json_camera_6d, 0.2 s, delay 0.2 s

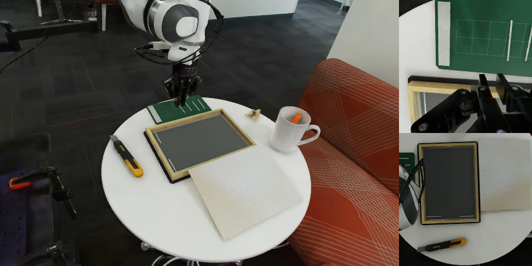R -65 -101 826, -18 76 63, 84 -21 49, 18. Camera 551, 9 -74 -67
{"arm": {"position": [-0.065, -0.101, 0.826], "rotation": [-0.508, -0.616, 0.602, 0.843, -0.212, 0.494], "gripper": 0.018}}

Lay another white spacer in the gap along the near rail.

{"arm": {"position": [-0.062, -0.123, 0.860], "rotation": [-0.511, -0.612, 0.603, 0.854, -0.279, 0.439], "gripper": 0.018}}
